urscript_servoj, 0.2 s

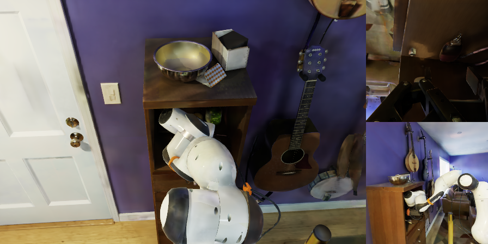R joints -49 18 49 -110 -67 121 107, 654 -175 280, 25 -64 -73, 94 33 3, 53. Camera -188 0 1212, 73 -2 -69, -1 -100 1
servoj([-0.8526, 0.3085, 0.8536, -1.9254, -1.1612, 2.1145, 1.8720])
rq_move(99)

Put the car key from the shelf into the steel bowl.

servoj([-0.7867, 0.3956, 0.8281, -1.8277, -1.1612, 1.9861, 1.9042])
rq_move(98)
